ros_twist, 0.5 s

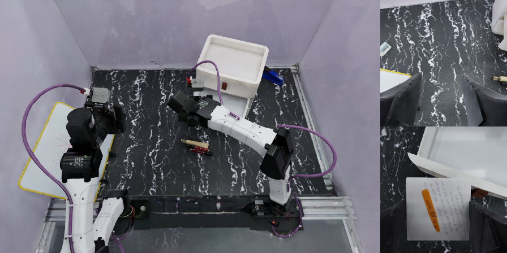R 330 12 198, 75 -8 -66, -4 -100 7, 77. L 251 286 323, 94 -14 -31, -14 -99 -1, 54. Camera -178 32 975, 50 0 -87, -1 -100 -1

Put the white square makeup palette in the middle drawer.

right_twist: {linear: {x: 0.060, y: -0.091, z: 0.005}, angular: {x: 0.03, y: -0.02, z: -0.19}}
right_gripper: {position: 0.062}
left_twist: {linear: {x: 0.000, y: 0.000, z: 0.000}, angular: {x: 0.00, y: 0.00, z: 0.00}}
left_gripper: {position: 0.054}
